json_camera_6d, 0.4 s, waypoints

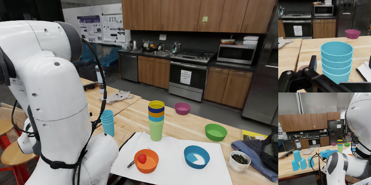R -235 134 840, 70 -26 67, 71 29 -64, 88. Camera 653, -4 -90 -43
{"arm": {"position": [-0.235, 0.134, 0.840], "rotation": [0.027, -0.923, -0.384, 0.715, 0.287, -0.638], "gripper": 0.088}}

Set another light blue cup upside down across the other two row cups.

{"arm": {"position": [-0.184, 0.117, 0.891], "rotation": [0.023, -0.924, -0.381, 0.710, 0.283, -0.645], "gripper": 0.088}}
